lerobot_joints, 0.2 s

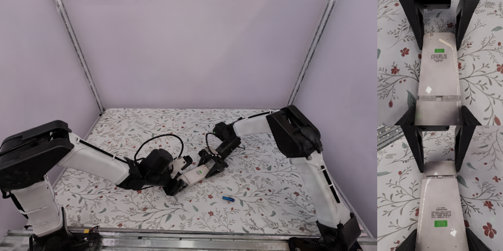R joints 33 137 93 -46 -56 -89, 285 -46 14, -44 70 -56, 84 54 0, 54. L joints -57 103 42 15 0 -1, 228 45 27, 38 -59 -71, -84 -54 0, 54. Camera -175 -5 653, 76 3 -65, 3 -100 -2
{"right_j1.pos": 33.0, "right_j2.pos": 136.9, "right_j3.pos": 92.9, "right_j4.pos": -45.8, "right_j5.pos": -56.0, "right_j6.pos": -89.2, "right_grip.pos": 60, "left_j1.pos": -56.8, "left_j2.pos": 103.3, "left_j3.pos": 42.3, "left_j4.pos": 15.2, "left_j5.pos": 0.3, "left_j6.pos": -1.0, "left_grip.pos": 59}

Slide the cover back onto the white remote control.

{"right_j1.pos": 33.4, "right_j2.pos": 136.7, "right_j3.pos": 93.0, "right_j4.pos": -45.9, "right_j5.pos": -55.3, "right_j6.pos": -87.9, "right_grip.pos": 33, "left_j1.pos": -56.7, "left_j2.pos": 104.3, "left_j3.pos": 45.0, "left_j4.pos": 15.3, "left_j5.pos": 0.3, "left_j6.pos": -0.9, "left_grip.pos": 47}
